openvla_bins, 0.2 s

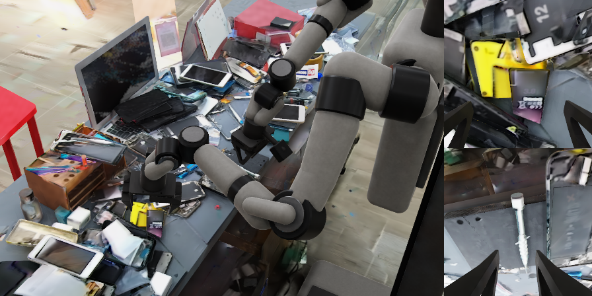R 64 24 1427, -16 71 69, -65 45 -62, 35. L -167 140 1296, -14 69 71, 99 8 12, 86. Camera 1002, 0 -76 -65

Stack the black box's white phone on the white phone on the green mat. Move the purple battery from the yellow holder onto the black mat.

125 113 136 124 147 152 216 128 128 128 128 128 128 246
